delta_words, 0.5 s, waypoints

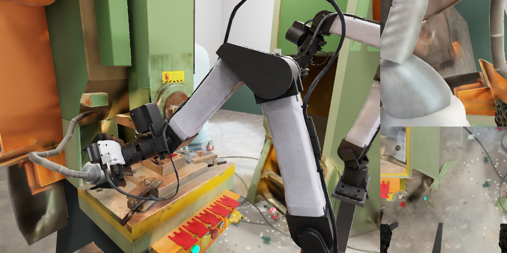R 364 74 867, -36 88 31, 67 1 74, 94. L -250 250 510, -93 36 -6, -34 -81 48, 93. Camera 384, 0 26 96, 100 0 0

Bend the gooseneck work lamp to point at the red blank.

R right 0 L right 32 away 5 tipaway 1 cw 2 tipright 2 open 1
